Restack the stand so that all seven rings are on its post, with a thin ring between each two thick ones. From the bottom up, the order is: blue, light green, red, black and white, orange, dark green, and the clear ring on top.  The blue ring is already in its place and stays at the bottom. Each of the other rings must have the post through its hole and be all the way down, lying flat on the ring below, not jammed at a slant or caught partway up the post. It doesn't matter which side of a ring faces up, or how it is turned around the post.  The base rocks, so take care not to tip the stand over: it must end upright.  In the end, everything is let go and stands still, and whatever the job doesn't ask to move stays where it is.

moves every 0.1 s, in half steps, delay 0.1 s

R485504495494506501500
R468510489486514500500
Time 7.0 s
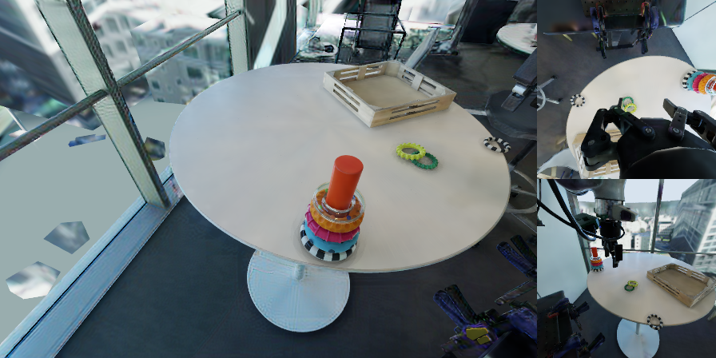C545 R607560349483598492408481464088e654447251

R442516482476524502500
R421520477468530502500
R409522477464534502500
R405522480462536501500
R406524482460538501500
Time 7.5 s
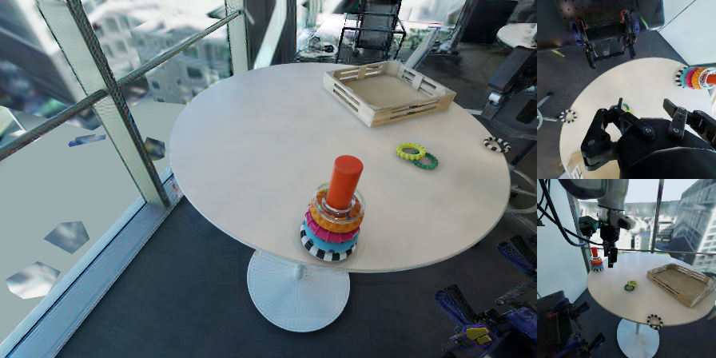C545 R596564344479596480404476484088e650448257

R406522482460538501500
R406522482460538503500
R404520482460538503500
R403520480460538503500
R403520480460538501500
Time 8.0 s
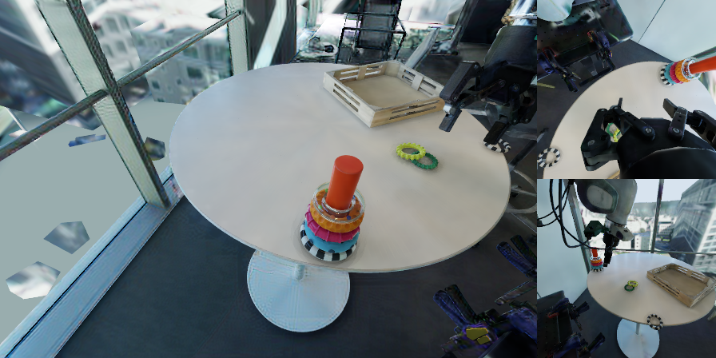C545 R580569339471589465404474512088e642449267

R403520480460538501500
R403520480460538501500
R403518480460538501500
R403518480460538501500
R403518480460538503500
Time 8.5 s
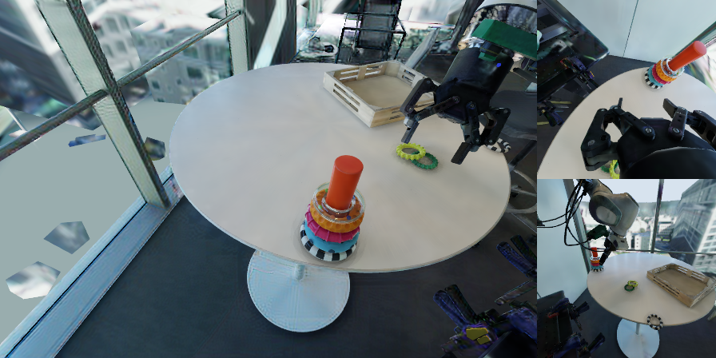C545 R564574335461580454411478539088e634453276

R403518478460538503500
R403518478458538503500
R409518481460536501500
R429512488468526502500
R437508491474522500500
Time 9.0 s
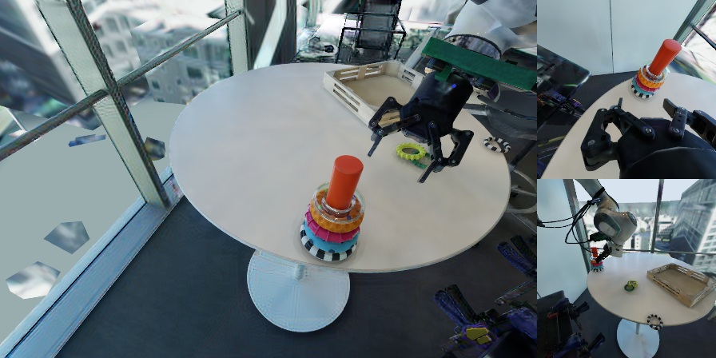C545 R549579330449568448422488561088e628457283

R444504491476520502500
R448500491478520502500
R452500492480518501500
R461498495482514501500
R465498496484512501500
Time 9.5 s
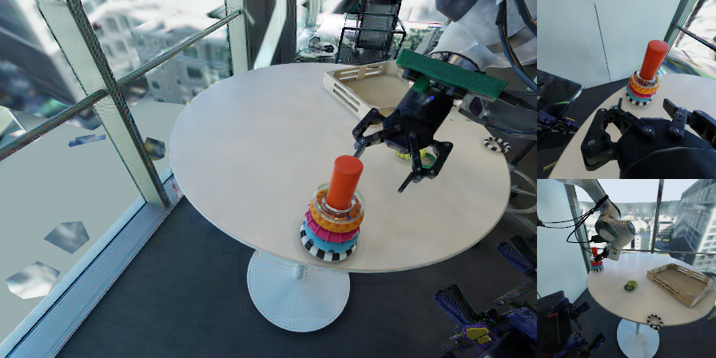C545 R542581328443563447429494570088e625459286

R467498498486512500500
R467498498486512502500
R467498496486512502500
R469498497488510502500
R473498499490508500500
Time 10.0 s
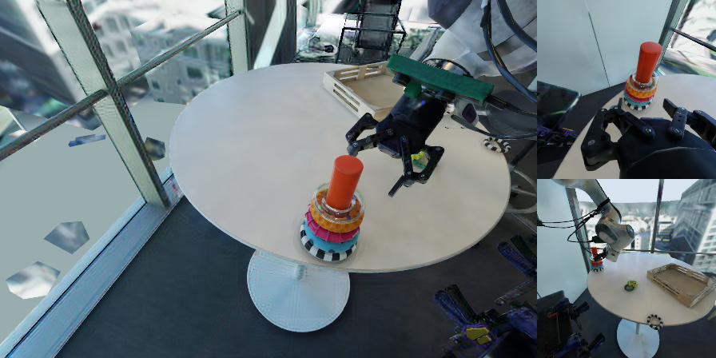C545 R538582327440559447432498574088e624460287

R480496501492506499500
R482494503494504501500
R484494503494504501500
R484494503494504501500
R486494500494504501500
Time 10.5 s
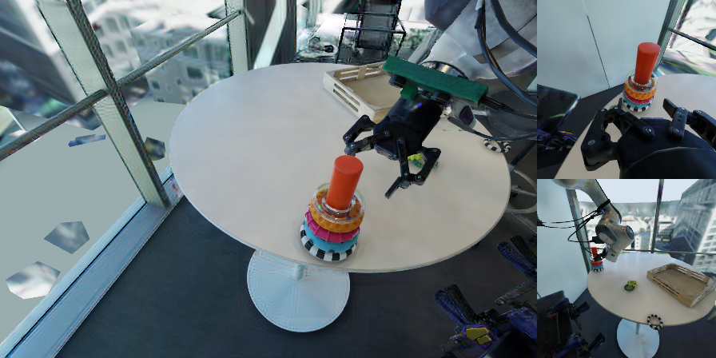C545 R537582327439559447433499575088e623461288

R488496500
R492496499
R496498501
hold
hold
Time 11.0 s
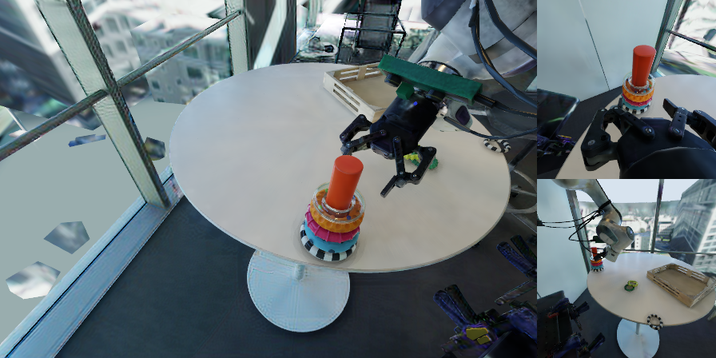C545 R536581328438557446434500575088e623461288

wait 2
R487500484
R472500468
R472500468
R472504464
R474508470
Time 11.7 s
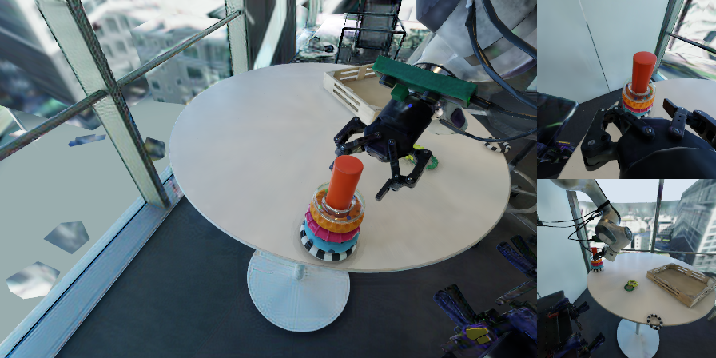C545 R531580323438555444433501575088e622461288

R482510479
R484512480506502497500
R487512482506502497500
R489514484506504497500
R494514487506504497500
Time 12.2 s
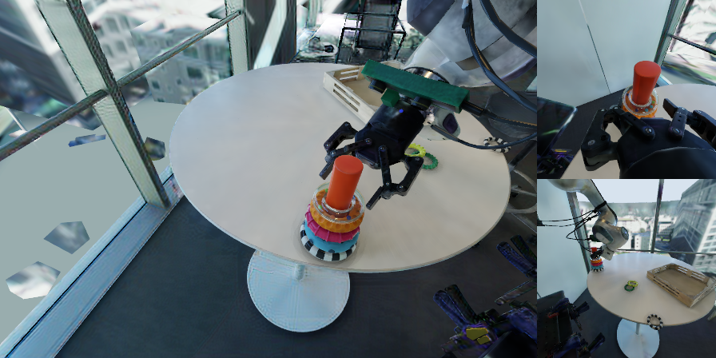C545 R527580320438555444433501574088e620461287

R496514489505504495500
R496512489505504495500
R494512487506504497500
R493512485506502497500
R496512489506502497500
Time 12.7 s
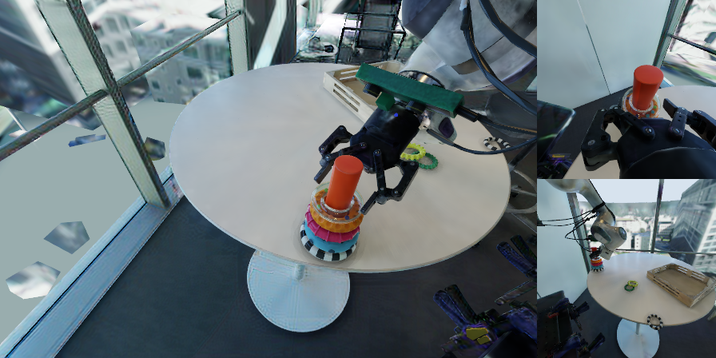C545 R524580317438555444433501575088e619462286

R501512492506502497500
R504512497506504497500
R506512499506504497500
R506512499506504497500
R508512499506502497500
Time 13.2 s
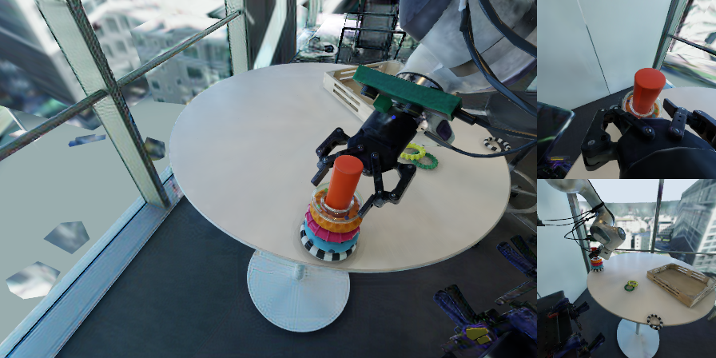C545 R524581317438555444433501575088e619462286

R506508497506502497500
R506504497
R504498497
R504494497
R504492499
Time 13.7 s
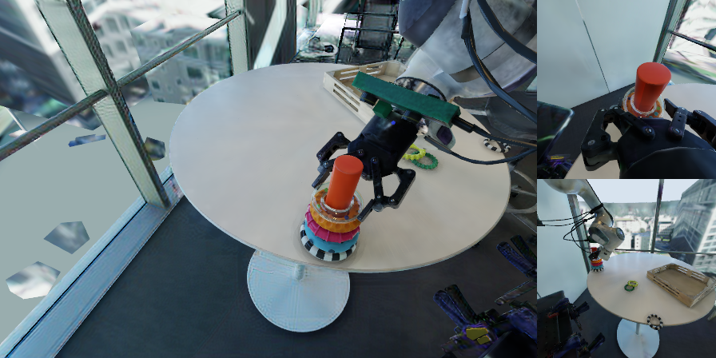C545 R524583316439557446434501575088e619461285

R502492500
R502496500
hold
hold
hold
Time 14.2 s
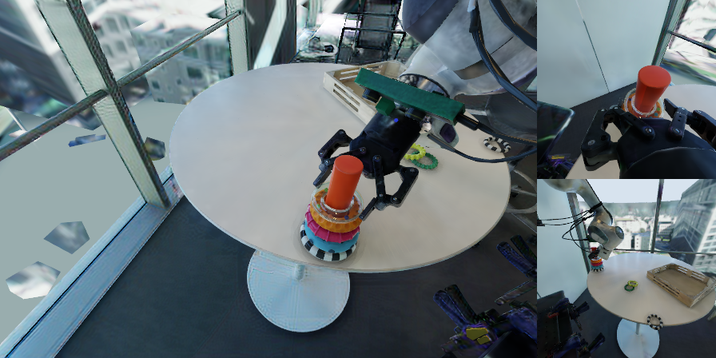C545 R524582316438558446434500575088e620461284

hold
R500502502500500500460
R500502502500500500460
R500502502500500500460
R500502502500500500460
R500502502500500500460
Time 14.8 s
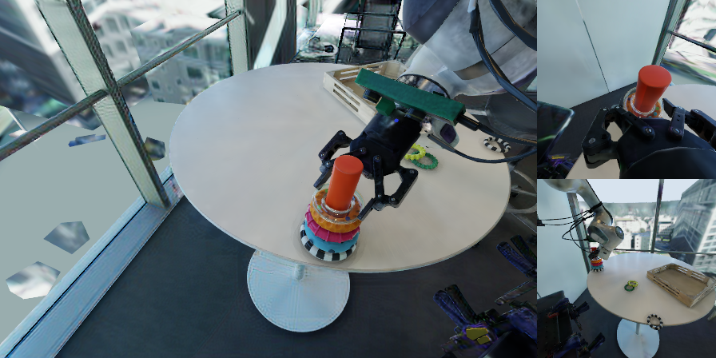C545 R524582316438558446434500575083e620460284

R500502502500500500460
R500502502
R500500502
R498500502
R498500502
R498468500
R498434500
R498388500
R499352496
R509338492
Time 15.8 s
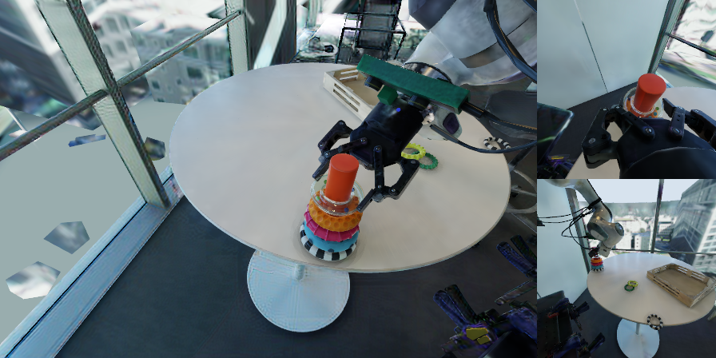C545 R523572318437557448435498576083e623458281

R517342493495496497490
R539386516495502495490
R559430536495510493490
R556470533495508493490
R565496537495508493490
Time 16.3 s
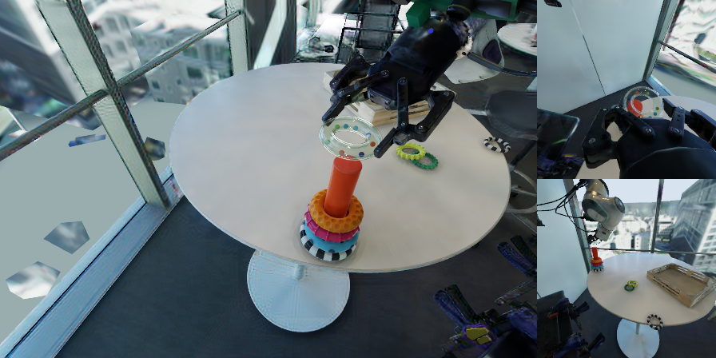C545 R526552323433557452439496579083e631452273

R568508541493510493490
R573510548495512493490
R561504536495508495490
R559512536495508497490
R559522536497508496490
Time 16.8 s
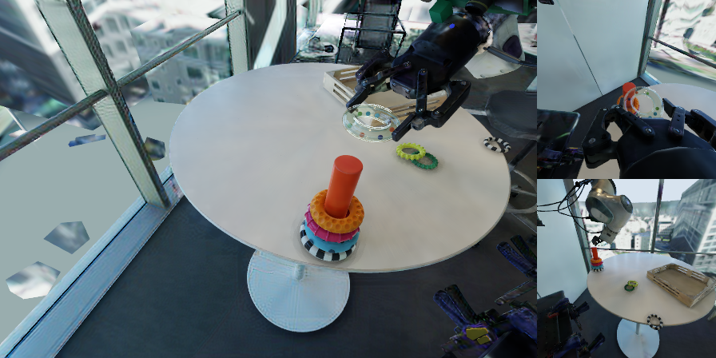C545 R536554333429557458448499585083e634452274

R564532544497510496490
R551526534498506498490
R545540535498506498490
R539552536498506498490
R540564542498508498490
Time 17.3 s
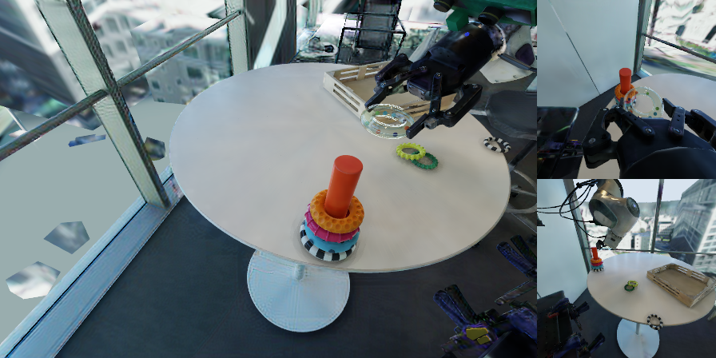C545 R546560341428558462453499588083e635453277

R530552535498506500490
R527560536498506500490
R525566536498508500490
R525576540500508500490
R518560533500506500490
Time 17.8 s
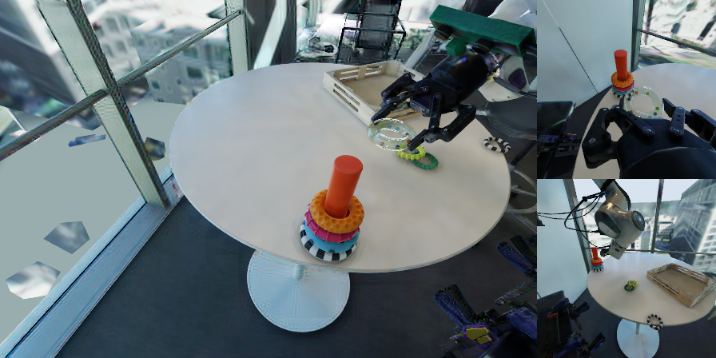C545 R552572347426558466458500591083e633456283

R518564533498506500490
R516568536498506502490
R520578543500506502490
R515562538
R513568538500504500490
